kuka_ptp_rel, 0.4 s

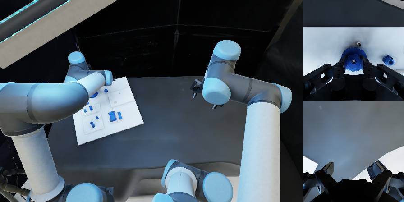R joints -205 -116 116 -90 -89 17, 335 -253 313, 1 1 -100, -66 -75 -1, 85. L joints -184 -59 98 -129 -90 -21, 632 336 43, 0 1 -100, 28 -96 -1, 31. Camera -81 5 982, 54 -4 -84, -7 -100 0

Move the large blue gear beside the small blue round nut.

R: GRIP(85.0)
L: PTP_REL {A1 0.06, A2 0.20, A3 0.04, A4 -0.24, A5 0.00, A6 0.06}
L: GRIP(0.4)
